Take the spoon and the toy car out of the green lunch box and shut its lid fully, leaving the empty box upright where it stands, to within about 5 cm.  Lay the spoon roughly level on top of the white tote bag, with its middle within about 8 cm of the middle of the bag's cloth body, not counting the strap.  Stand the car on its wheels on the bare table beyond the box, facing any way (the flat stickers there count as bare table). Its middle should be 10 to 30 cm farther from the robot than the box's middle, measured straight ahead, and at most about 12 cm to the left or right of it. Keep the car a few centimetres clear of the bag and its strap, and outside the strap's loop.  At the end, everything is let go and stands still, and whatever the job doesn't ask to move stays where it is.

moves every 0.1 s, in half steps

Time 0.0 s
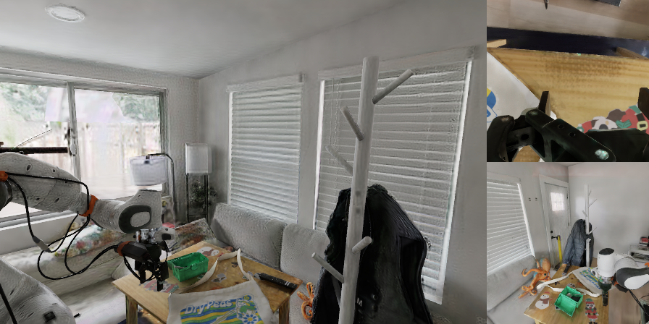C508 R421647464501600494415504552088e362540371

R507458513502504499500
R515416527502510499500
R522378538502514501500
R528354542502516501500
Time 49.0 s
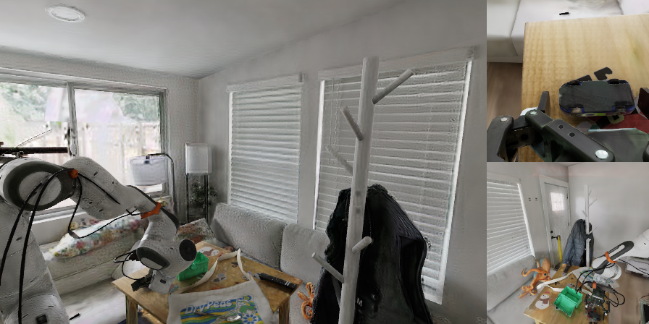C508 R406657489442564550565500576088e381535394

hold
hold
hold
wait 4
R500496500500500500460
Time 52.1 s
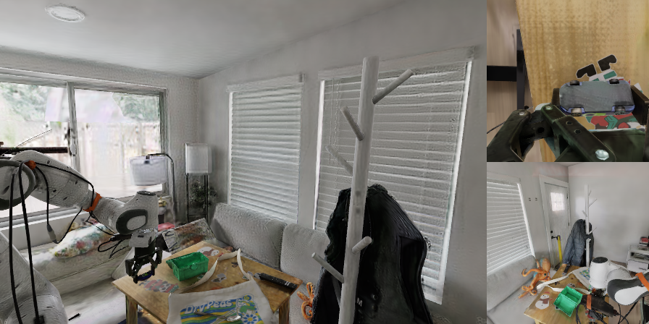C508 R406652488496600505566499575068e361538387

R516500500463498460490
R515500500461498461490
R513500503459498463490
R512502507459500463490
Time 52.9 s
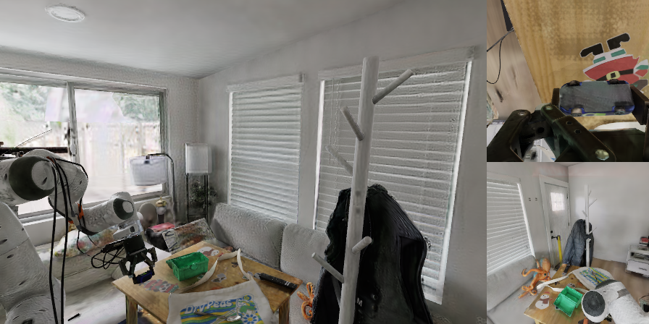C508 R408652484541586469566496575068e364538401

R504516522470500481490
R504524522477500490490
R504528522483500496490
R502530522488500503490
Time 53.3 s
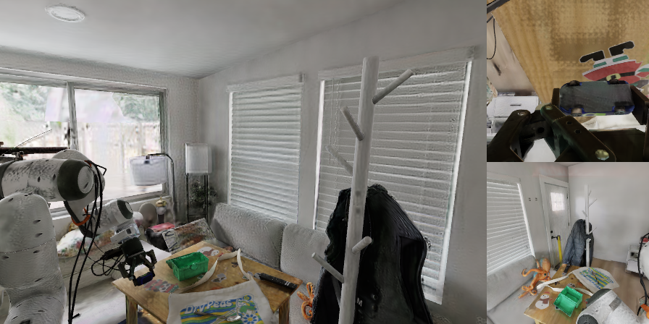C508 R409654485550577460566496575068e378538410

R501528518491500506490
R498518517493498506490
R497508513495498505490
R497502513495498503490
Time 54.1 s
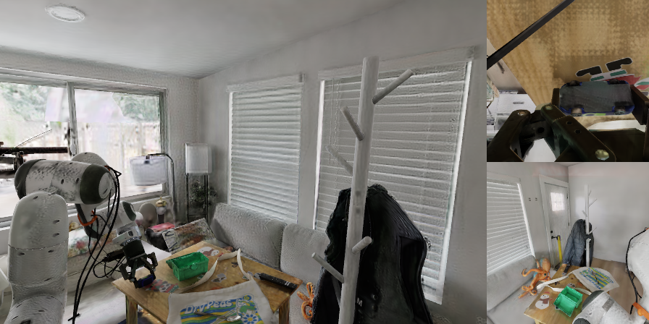C508 R409657486549577458566499575068e387539415

R500502508497498505520
R501500504499498502520
R502500501498498501513
hold
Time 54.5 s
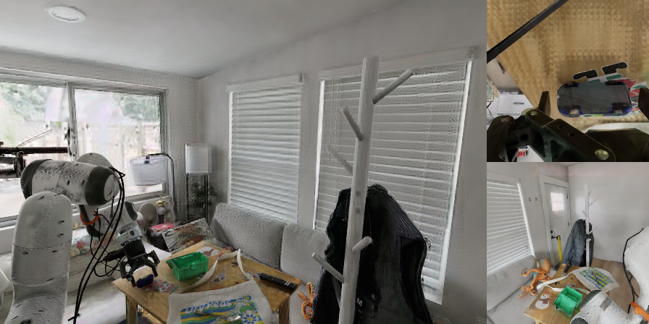C508 R409657487548577458566500575088e389540416

hold
hold
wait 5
R499480498511500512500
R499460498521500524500
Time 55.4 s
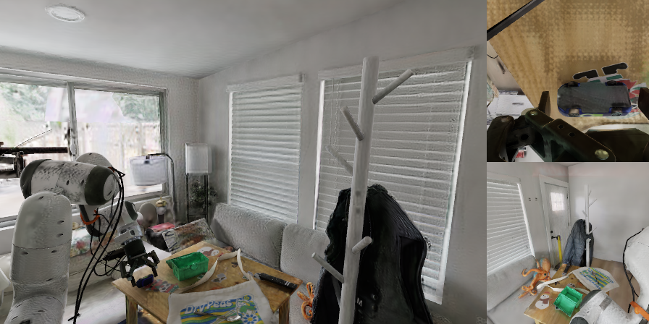C508 R408657488545579458565503576088e386540415

R501454498531502533500
R513452493539502529500
R518464489542500526500
R517478487544500528500
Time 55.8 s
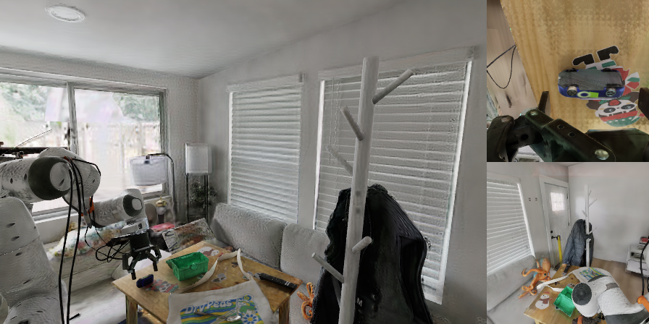C508 R407651488527592470565506576088e368537403

R512488489543502530500
R508496490544504534500
R505500495544504536500
R501500496543504537500
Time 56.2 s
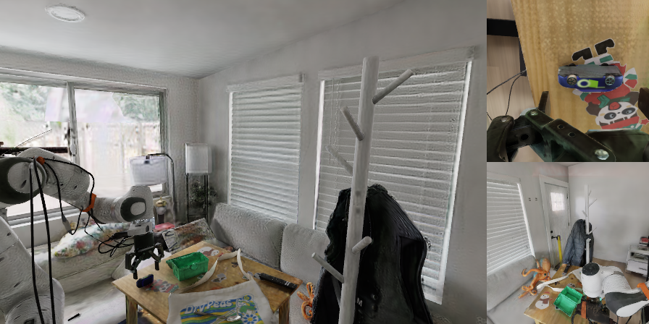C508 R409650487508599488564504577088e360538394

R501500498543504537500
R499500498543506538500
R500500500543506538500
R502500499543506538500
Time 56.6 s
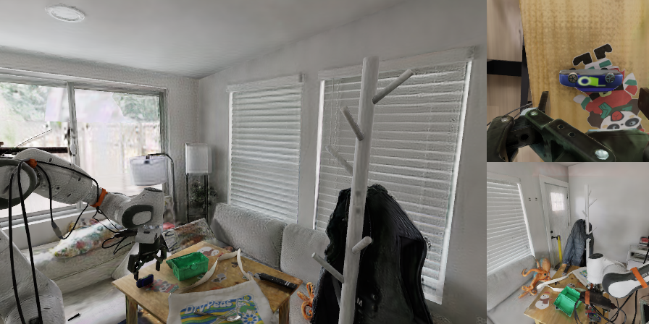C508 R409649487487599506563504577088e361538389

R502500499541506537500
R500500500541508537500
R501500502541508537500
R501502502539508539500
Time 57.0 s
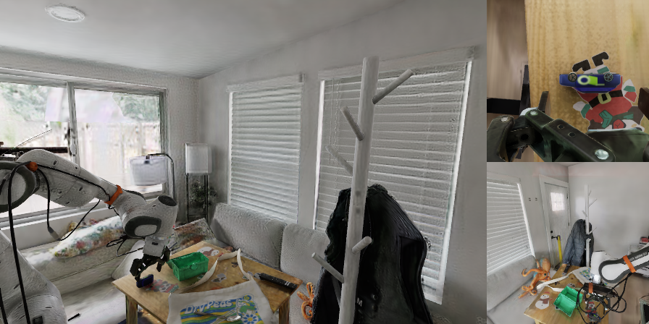C508 R409649487468592524563501578088e365537386

R500502500537508540500
R498502501536508542500
R497504503536508544500
R497504505536508544500
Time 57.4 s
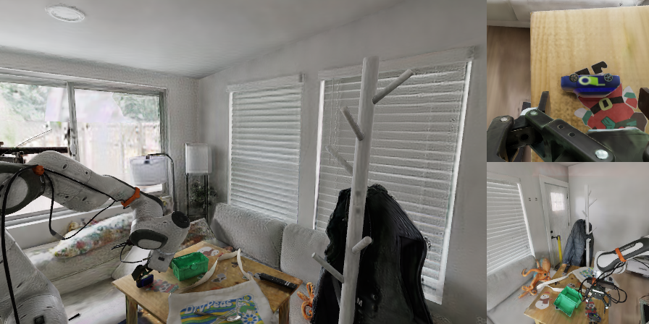C508 R409648486451578540563500578088e370536386

R500506506534506545500
R502508506534506543500
R499520511528508536500
R498528517520508530500
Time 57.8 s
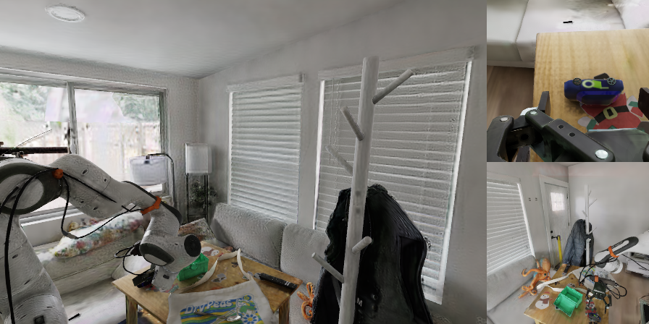C508 R408649486438560551563499578088e379535390

R496530517514508523500
R496526517509506518500
R499520519505508513500
R501516520505508511500
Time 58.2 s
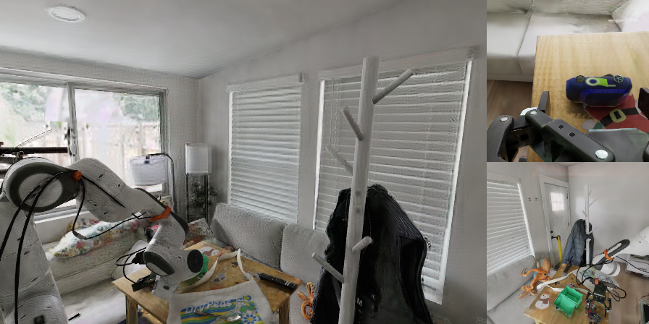C508 R406653487434553554563499578088e384536395

R503510518503508510500
R501510518502508508500
R501512518500508506500
R499512519500508506500
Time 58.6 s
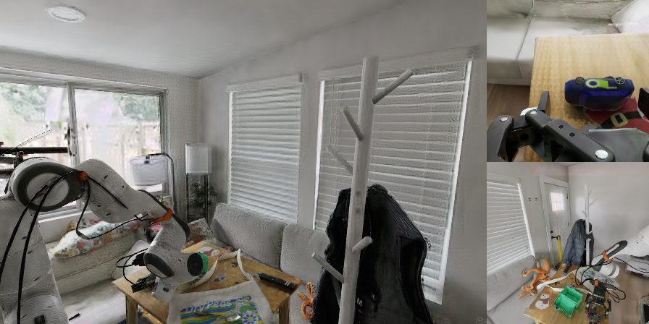C508 R405654488433551554563499578088e386536396

R502512516499508504500
R505510513499508504500
R507508513499508502500
R509508512499510502500
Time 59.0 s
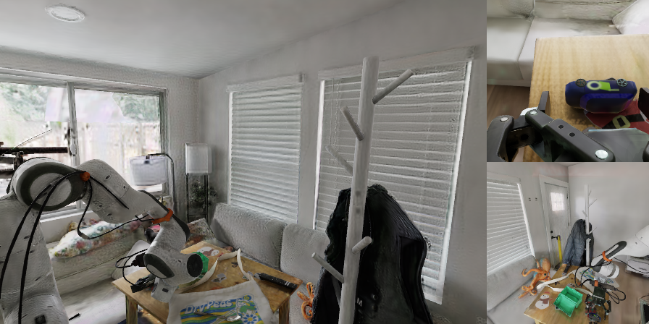C508 R404655488433550554562499578088e387536397

R509506512499510502500
R509508510499510502500
R508508506497508503500
R507510504496506501500
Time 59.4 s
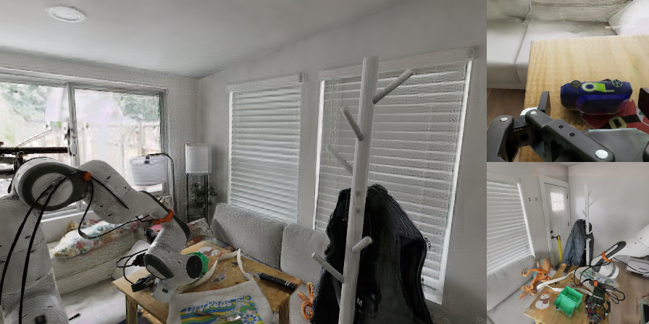C508 R405655490433549556564500577088e387536397

R504506501
R504502501
hold
hold
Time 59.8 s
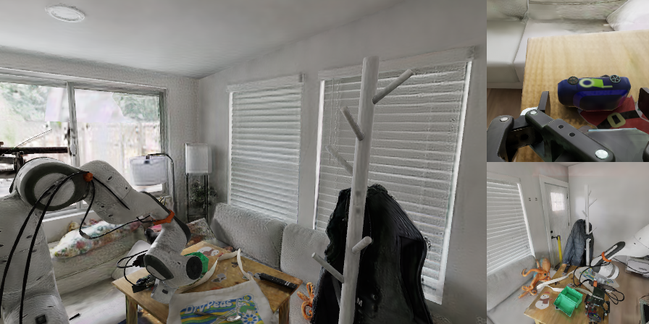C508 R405656490434550556565500576088e388536398

hold
hold
hold
R495498503
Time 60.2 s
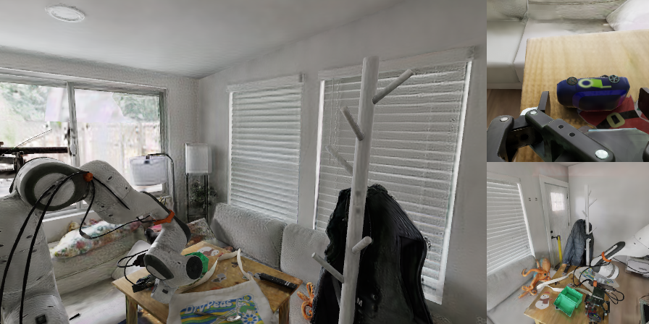C508 R405656490434550557566501575088e388536398

R491498506
R491498506
R493498504
R496498501502500499460
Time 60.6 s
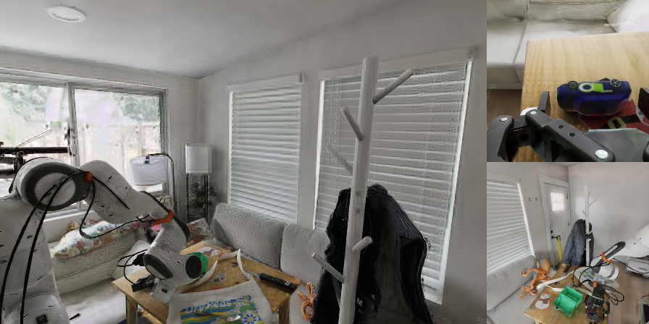C508 R404656491434550556565501576086e388536398

R498498501502500499460
R498498501502500499460
R498498501502500499460
R498500499500500500460
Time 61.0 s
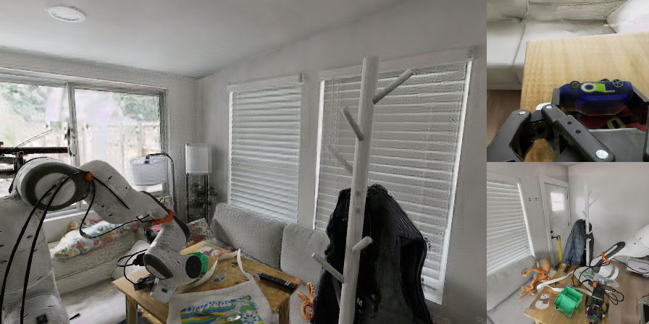C508 R405656491434550557566501575068e388536398

R498500499500500500460
R498500499500500500460
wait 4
R501462498501490487490
R501424496501478473490
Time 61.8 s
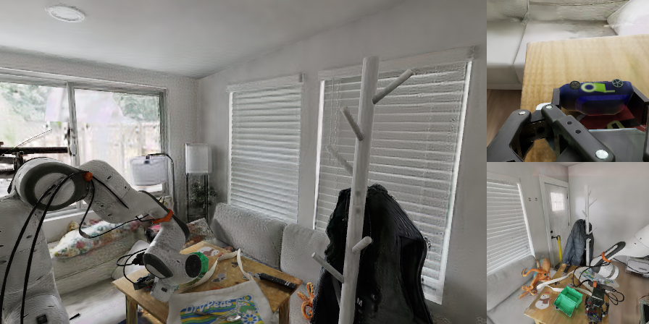C508 R404654491434551556564499577068e386536397

R503390495501468463490
R505370495499464457490
R512378505499464455490
R518396512499464457490
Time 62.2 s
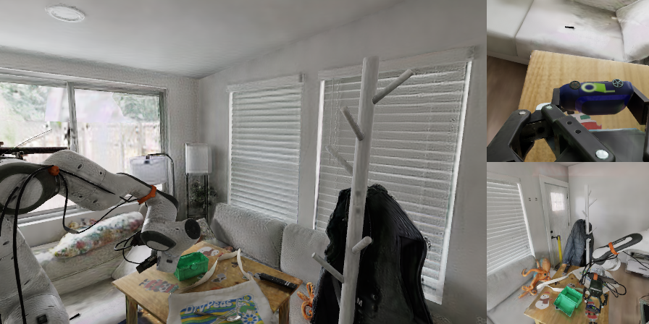C508 R406638493439564547549484585068e376535388

R531430531497462457490
R545460546494460460490
R557484560492462463490
R566502572493464465490
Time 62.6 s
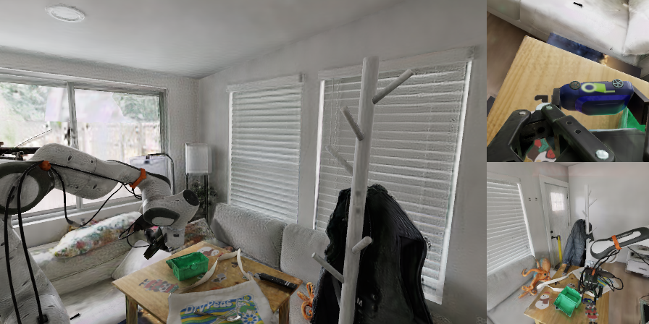C508 R410629498446575539532475591068e373536387

R563514566494470470490
R566520570494470470490
R570520573496468468490
R564516564497470472490
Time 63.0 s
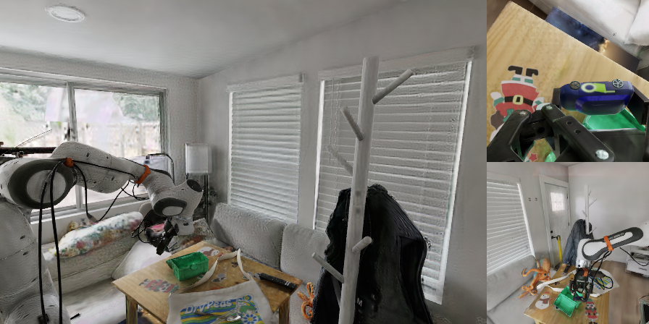C508 R418629508456584531515472595067e381536396

R566514570497468472490
R570514573496468468490
R566514563497472472490
R568514569496470470490
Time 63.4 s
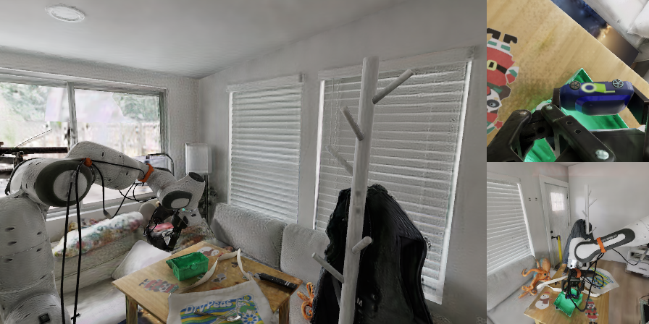C508 R425630517465590526499471596067e386537403

R573514574498468468490
R567514565496470470490
R570514571496470470490
R575514574496468468490
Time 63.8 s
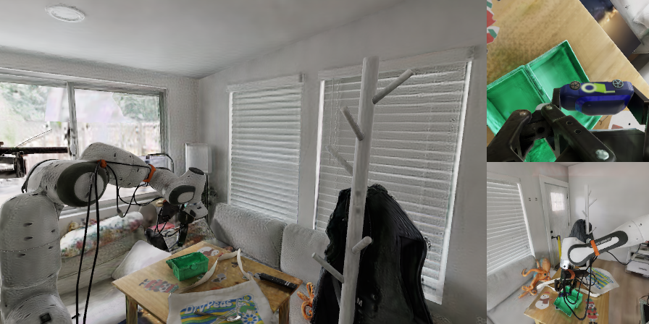C508 R433630526475594523483473595067e391539410

R569514567496472470490
R570516571496470470490
R575516576497468466490
R569514567496472470490
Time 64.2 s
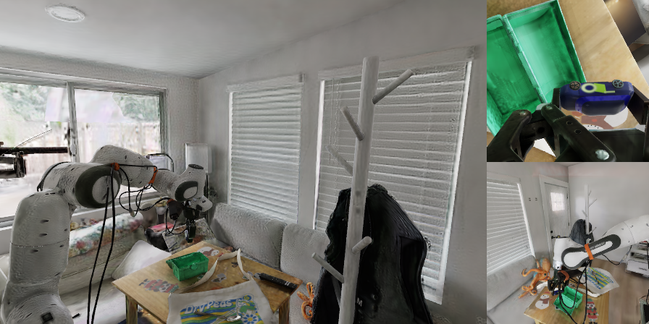C508 R440630535487597521467476591067e396541417

R572514572496472468490
R577514575497470466490
R571514566496472470490
R571524568495470466490
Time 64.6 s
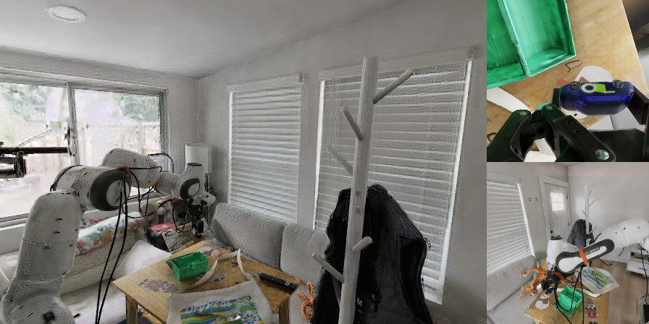C508 R448630545499598521454481587067e399545424

R576532571496466462490
R567560561495464458490
R558584547496464460490
R545580530496472468490
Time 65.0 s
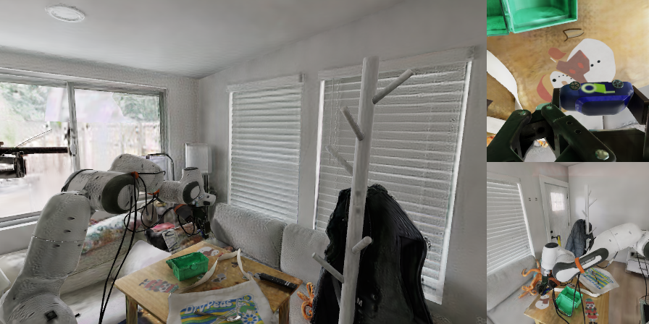C508 R454636553513597522439490579067e402549430

R535586514495476472490
R529582499493480475490
R523566492494482479490
R518562489494488485490
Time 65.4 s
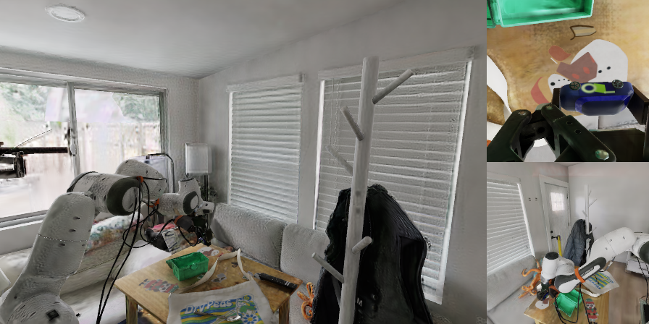C508 R455646555519595524433495574067e403551433

R518554489495492487490
R518552489495494489490
R518540491496496491490
R518538491496496493490
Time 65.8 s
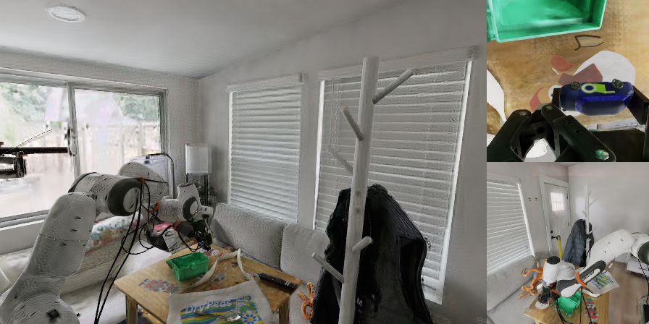C508 R455652555520595524431496572067e403552434

R518534491496498493490
R518536491494498491490
R516534492494498491490
R517534494496498493490
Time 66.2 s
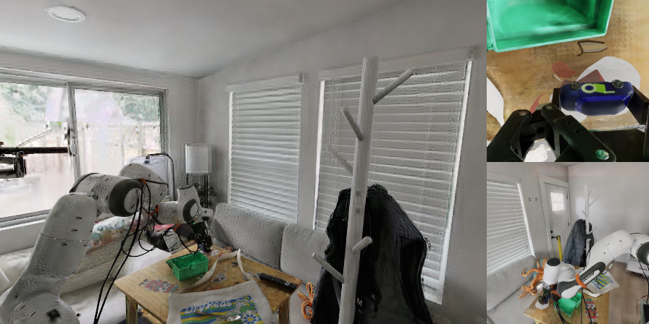C508 R455654554520595524431497572067e403552434

R517534494496498493490
R519534493496498493490
R519530493496498493490
R517524494496498491490
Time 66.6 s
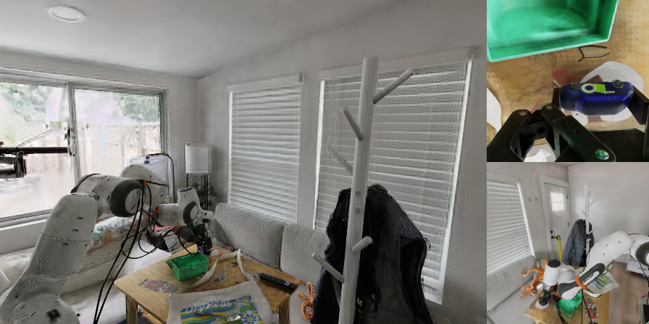C508 R455656554520595524431496572067e404553435

R517520494494498491490
R517518494494498491490
R517516494494498493521
R519516493494498493521
